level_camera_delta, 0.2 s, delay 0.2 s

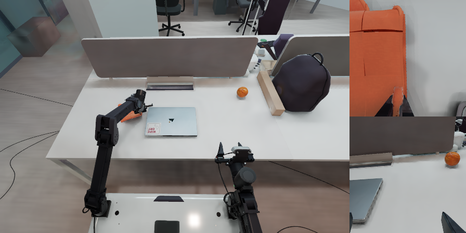R 245 688 362, -2 4 100, 100 9 2, 88. L -255 843 720, -15 84 53, 96 1 26, 9. Camera 863, -2 79 62, 100 2 0

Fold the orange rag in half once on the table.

L500499498499501500491
